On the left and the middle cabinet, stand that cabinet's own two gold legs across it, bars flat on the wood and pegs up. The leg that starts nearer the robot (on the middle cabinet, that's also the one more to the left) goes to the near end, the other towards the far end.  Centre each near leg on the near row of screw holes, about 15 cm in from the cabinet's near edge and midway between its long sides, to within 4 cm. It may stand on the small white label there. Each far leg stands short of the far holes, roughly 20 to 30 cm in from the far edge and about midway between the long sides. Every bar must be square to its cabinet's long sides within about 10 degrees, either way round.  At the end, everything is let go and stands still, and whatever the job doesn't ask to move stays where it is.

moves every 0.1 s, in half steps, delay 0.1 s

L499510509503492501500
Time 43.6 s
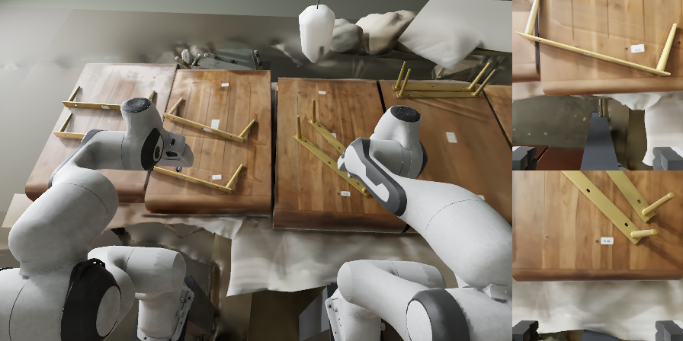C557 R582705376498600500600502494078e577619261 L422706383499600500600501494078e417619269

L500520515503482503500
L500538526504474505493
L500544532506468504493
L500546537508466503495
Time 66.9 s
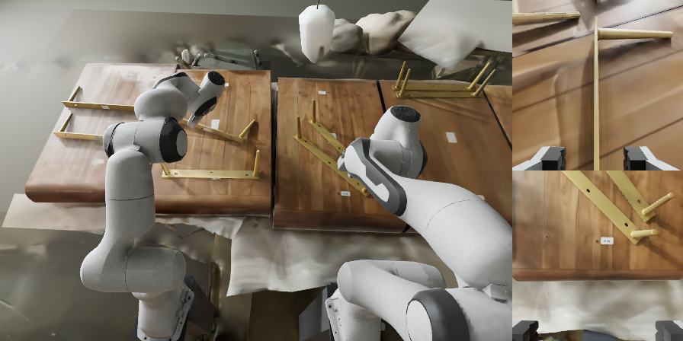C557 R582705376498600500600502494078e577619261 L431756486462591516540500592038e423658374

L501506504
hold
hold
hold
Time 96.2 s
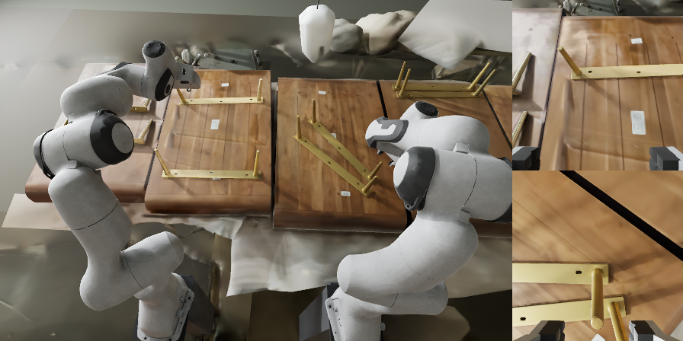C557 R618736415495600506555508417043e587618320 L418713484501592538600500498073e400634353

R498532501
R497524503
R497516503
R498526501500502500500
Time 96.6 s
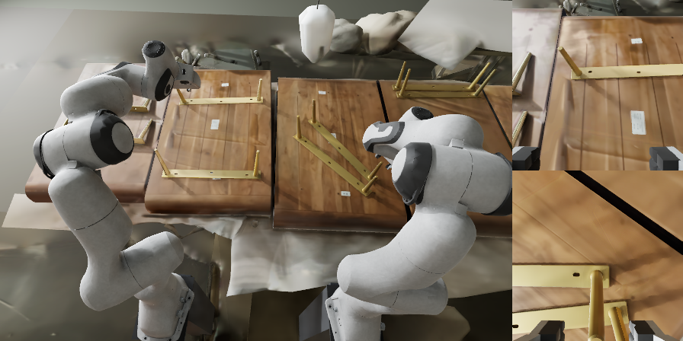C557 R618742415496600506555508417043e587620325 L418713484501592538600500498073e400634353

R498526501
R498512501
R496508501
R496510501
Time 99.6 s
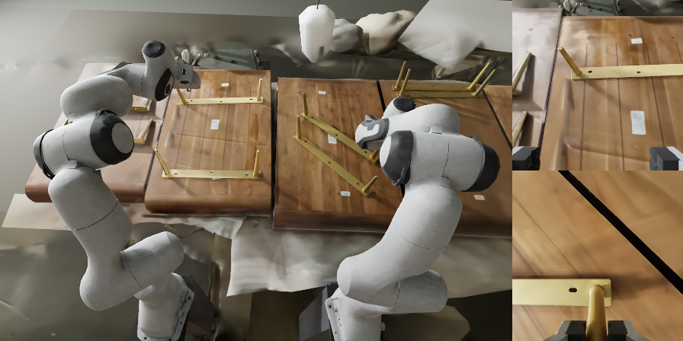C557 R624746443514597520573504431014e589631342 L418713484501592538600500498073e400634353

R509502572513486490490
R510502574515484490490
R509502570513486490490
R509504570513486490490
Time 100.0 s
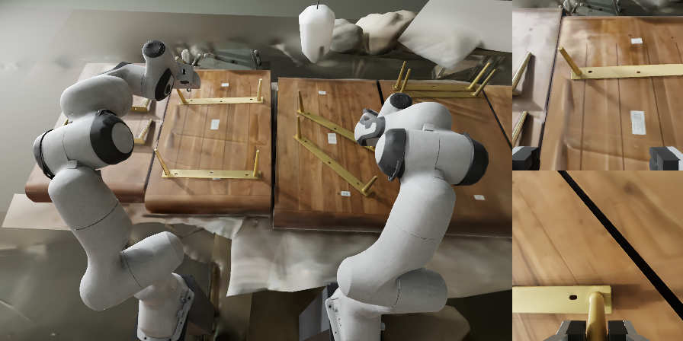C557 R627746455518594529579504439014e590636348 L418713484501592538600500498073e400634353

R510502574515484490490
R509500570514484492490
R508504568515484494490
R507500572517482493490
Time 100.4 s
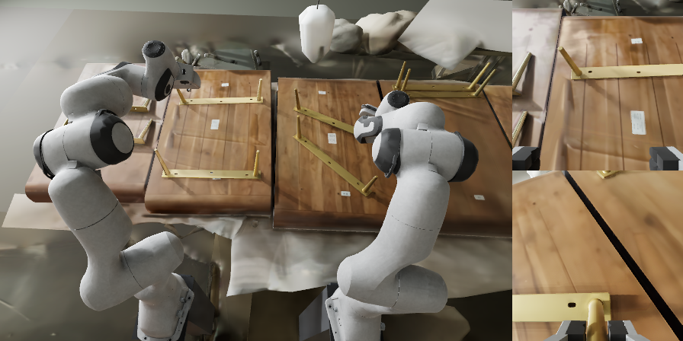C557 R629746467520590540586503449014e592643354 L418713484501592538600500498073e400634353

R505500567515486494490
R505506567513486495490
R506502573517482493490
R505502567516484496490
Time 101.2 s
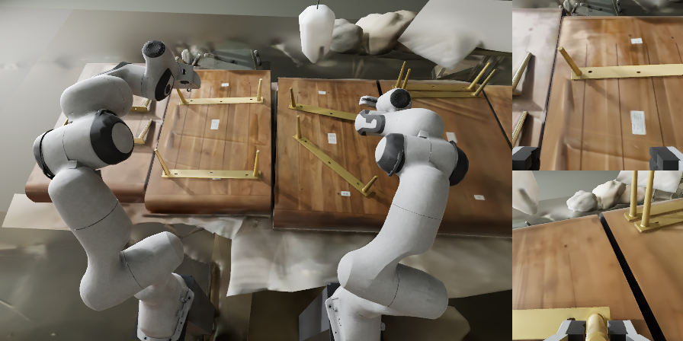C557 R634746493516577561596504471014e602662363 L418713484501592538600500498073e400634353

R503502568516482498490
R503500566516484498490
R500506554513488499490
R498502544511490500490
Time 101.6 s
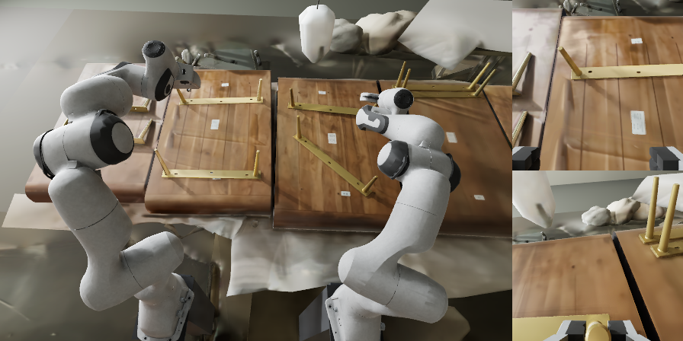C557 R636746504510570570598504482014e608677366 L418713484501592538600500498073e400634353

R497500540509490501490
R496502532507492501490
R495502526506494500490
R496500521506496500490
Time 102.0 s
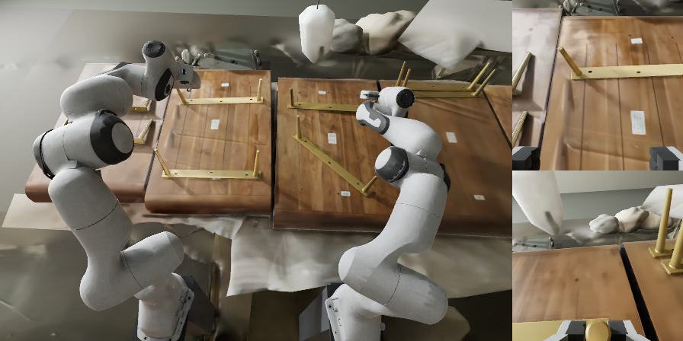C557 R637746511506567574599504488014e609687367 L418713484501592538600500498073e400634353

R496506517503498503490
R498514512502498506490
R497516510
R497514510503498503490
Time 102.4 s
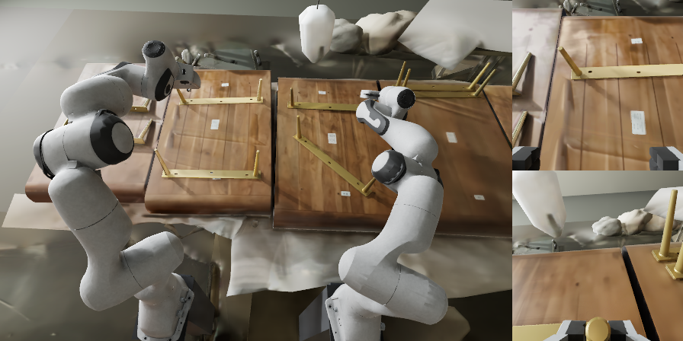C557 R638748513504565576599506490014e608694368 L418713484501592538600500498073e400634353

R497508508
R495504504
R493500503
R493500503
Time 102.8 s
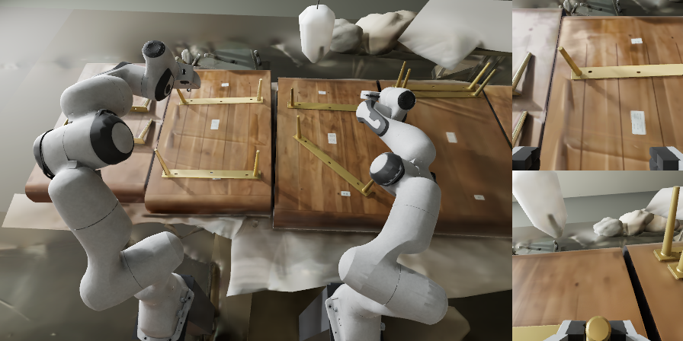C557 R638749514503565576599506491014e608697368 L418713484501592538600500498073e400634353

R494502502
R494502502
R494502502
R494502502
R496502501
hold
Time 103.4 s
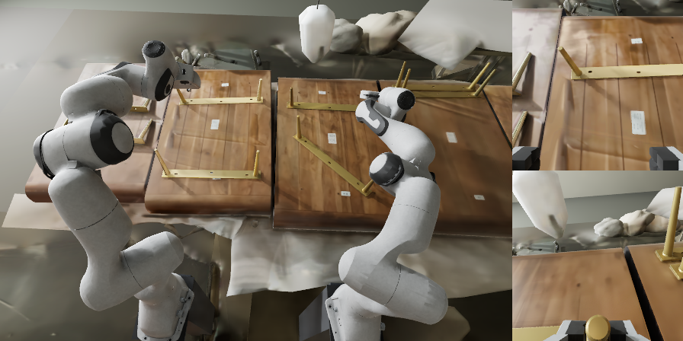C557 R637749514503565576599507491014e607697368 L418713484501592538600500498073e400634353

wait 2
R500500500500500500520
R500500500500500500520
R500500500500500500520
R501506497
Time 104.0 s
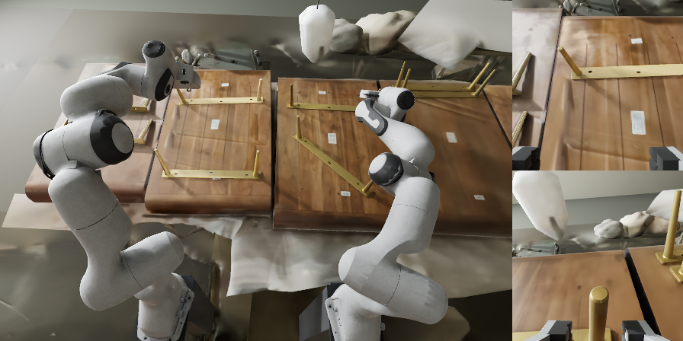C557 R637748514503564577599506491036e607697368 L418713484501592538600500498073e400634353

R503506497
hold
hold
hold
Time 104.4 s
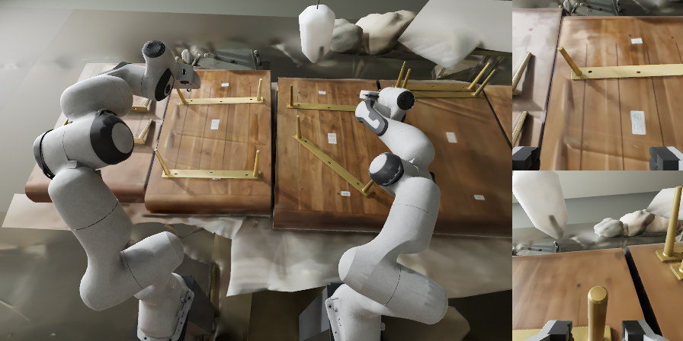C557 R637749514503565576599507491033e608696368 L418713484501592538600500498073e400634353

R500482478
R500464457
R489460434496496500500
R476474428490492497500
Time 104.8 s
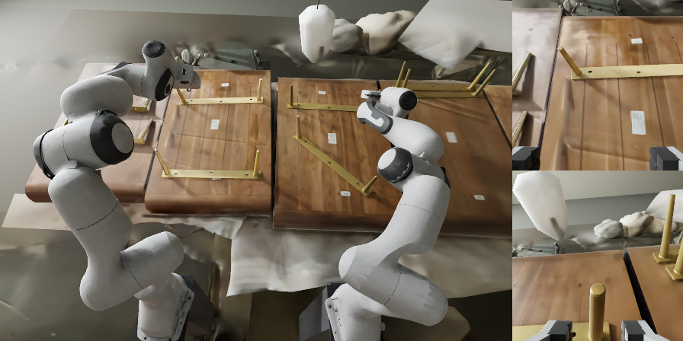C557 R637744509503565576599506491033e611686366 L418713484501592538600500498073e400634353

R464488437490490497500
R460502443487488494506
R456512444484484493506
R453516448483484494500
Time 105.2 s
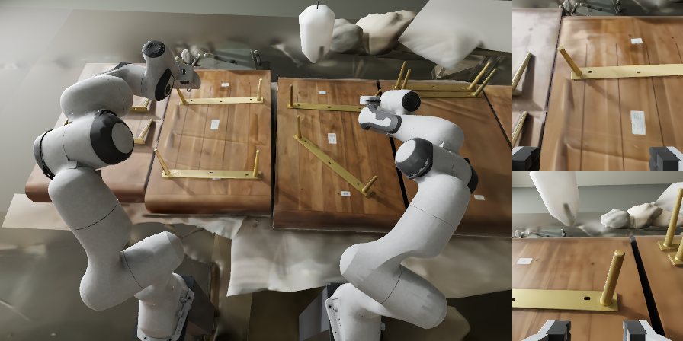C557 R629743495498572569600502501038e614666359 L418713484501592538600500498073e400634353

R454514449483484494505
R455514447482482492505
R454514449483482494500
R454514449483484494500
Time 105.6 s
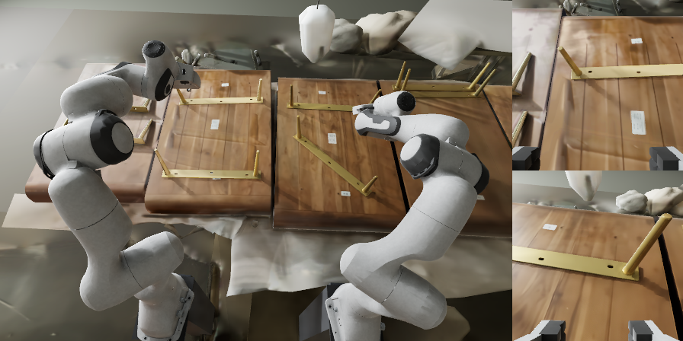C557 R619746485494581559599498513042e613657355 L418713484501592538600500498073e400634353

R456514449482484492500
R456512449482484492500
R454514449483484494507
R456516449482484492507
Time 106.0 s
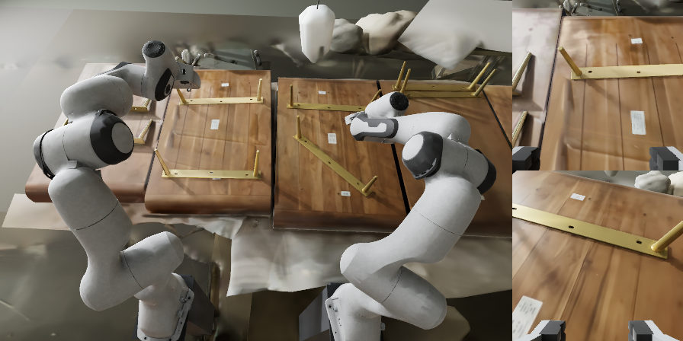C557 R610749475492588547597495526044e610650352 L418713484501592538600500498073e400634353

R457514451484484493505
R454512449484484491500
R454514449482482492500
R457514451482484492500
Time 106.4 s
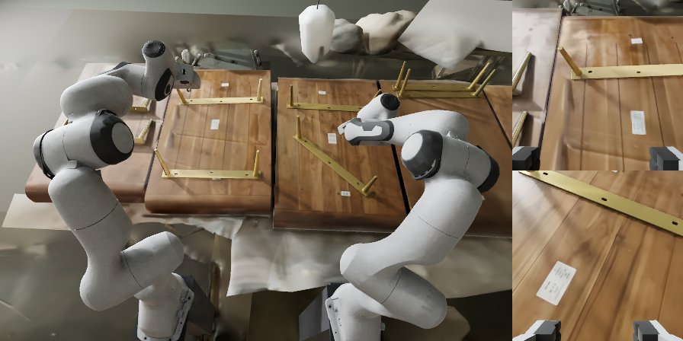C557 R602752465492593536593494537048e607646350 L418713484501592538600500498073e400634353

R457514452483484494508
R456514449482484492508
R455514451484484491505
R455518453484484491500
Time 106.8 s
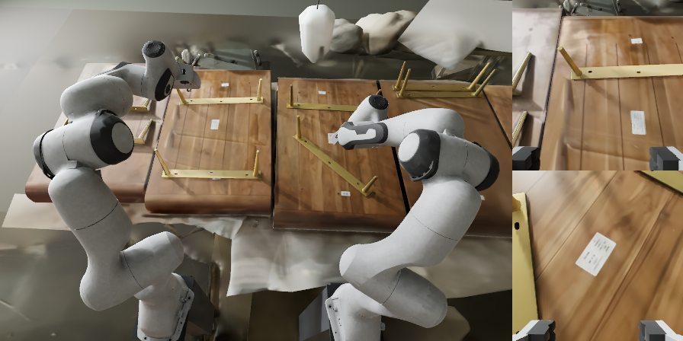C557 R591756454493598521586495550055e603642349 L418713484501592538600500498073e400634353

R459526452482484492500
R462528453483484494500
R467534461487488494505
R475538471489490494505
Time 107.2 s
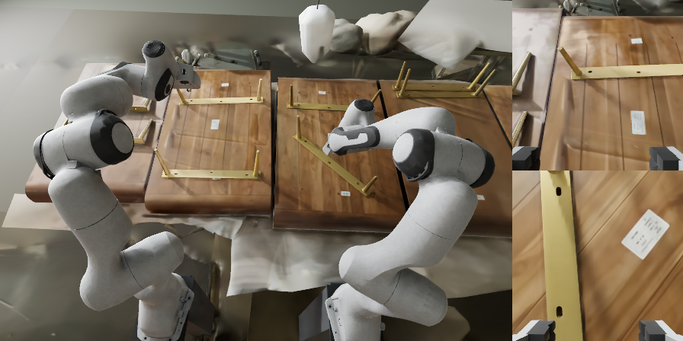C557 R583761445495599509581498559056e600640349 L418713484501592538600500498073e400634353

R483540479491492495500
R486534486494494496500
R489522489497496497500
R493520492497496497500
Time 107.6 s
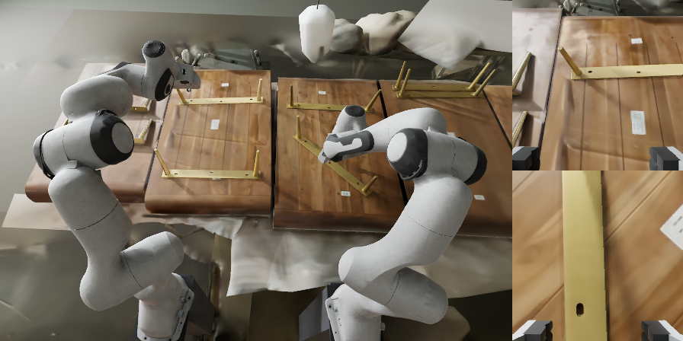C557 R580768440498600503577500564059e598642351 L418713484501592538600500498073e400634353

R494518496
R497518499
R497516499497498499500
R497514499
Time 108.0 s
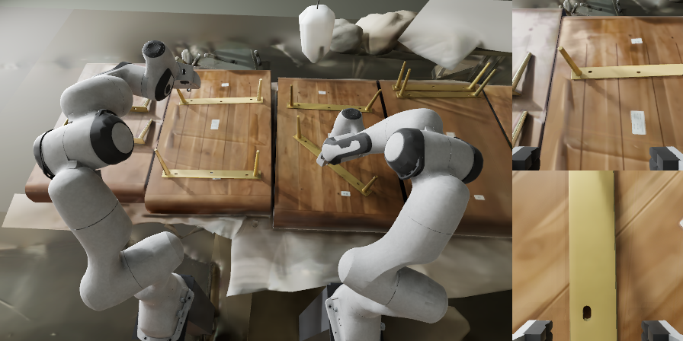C557 R579772439499600501576500565059e598644353 L418713484501592538600500498073e400634353

R496514500
R498514501
R498510501
R501504502
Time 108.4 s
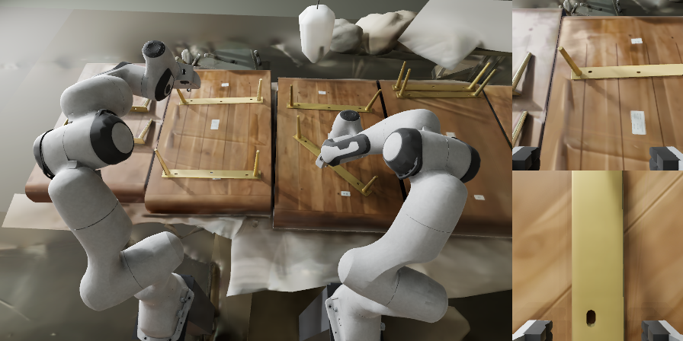C557 R578774438499600500576501566059e597645354 L418713484501592538600500498073e400634353

hold
hold
hold
hold
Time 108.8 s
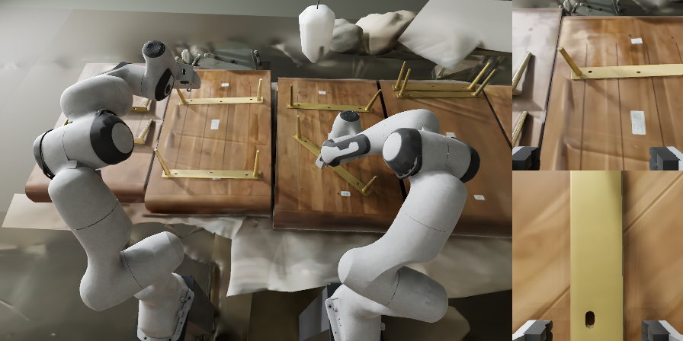C557 R578774439499600500576500565059e597645354 L418713484501592538600500498073e400634353

R496506501499498498500
R497512503
R497510503
R500510504
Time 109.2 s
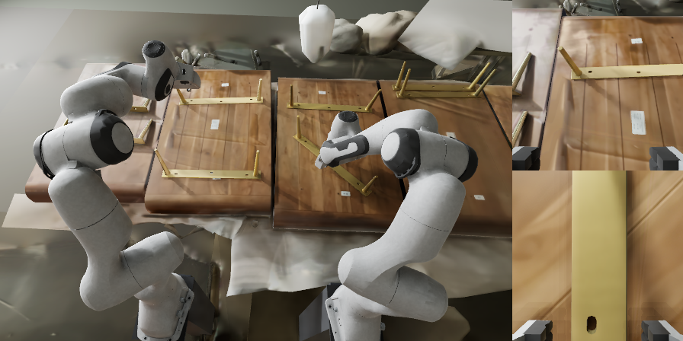C557 R577776439500600500575500566059e597646355 L418713484501592538600500498073e400634353

R500510504
R497510503
R499508503
hold
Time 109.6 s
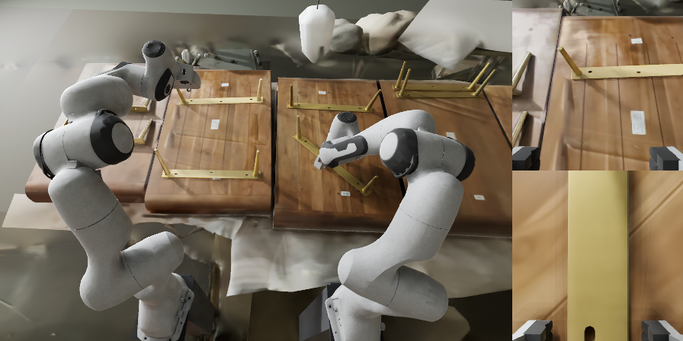C557 R577777439500600500575500566059e597648356 L418713484501592538600500498073e400634353

R500504500
R500506500
R500508500
R501506502
R499504503
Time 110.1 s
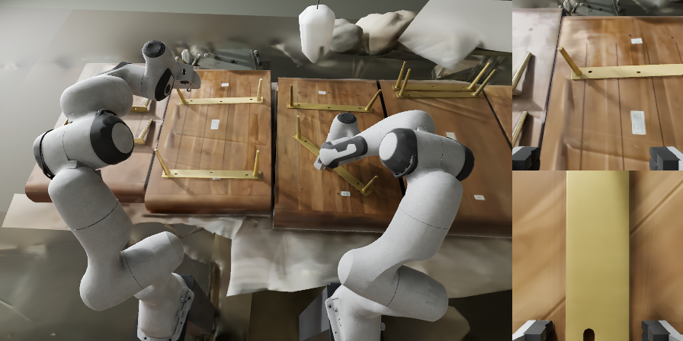C557 R577778439500600500575500566059e597648356 L418713484501592538600500498073e400634353

R498506501
R500508500
R500500500
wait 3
R500500500500500500460
R500500500500500500460
R500500500500500500460
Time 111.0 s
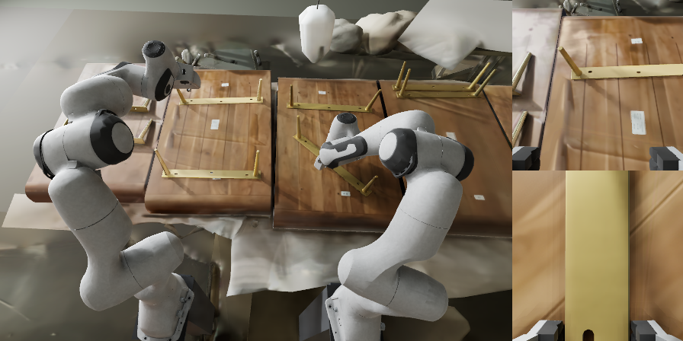C557 R577778439500600500575500566043e597648357 L418713484501592538600500498073e400634353

R503498501500500500460
R503498501500500500460
R503498501500500500460
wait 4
R502474495500496500490
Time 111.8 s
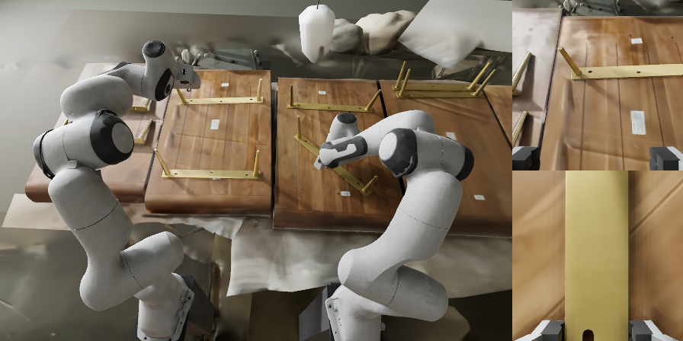C557 R577778439500600500575500566041e597647356 L418713484501592538600500498073e400634353

R503450486500490500490
R504452462500476500490
R500472442500466500490
R500498431501462502490
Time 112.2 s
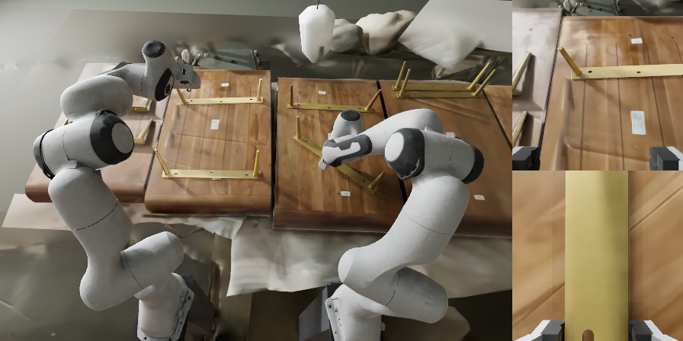C557 R579772433501600499563500578041e598642351 L418713484501592538600500498073e400634353

R503500436503462501490
R504488440502462499490
R503486438502462499490
R501490437503462501490
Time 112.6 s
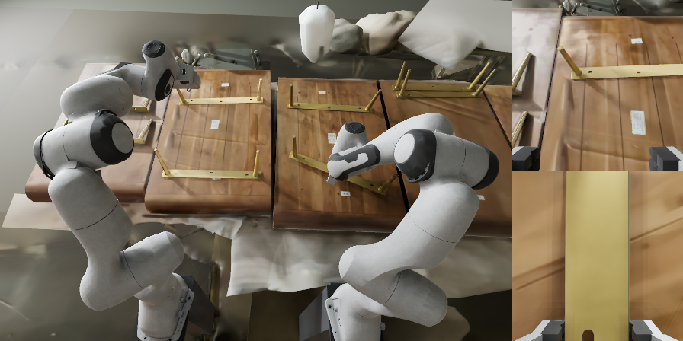C557 R580773421500600499542501591041e600637346 L418713484501592538600500498073e400634353

R505494438503462501490
R501494465502478499490
R499492470502482499490
R498490473502478499490
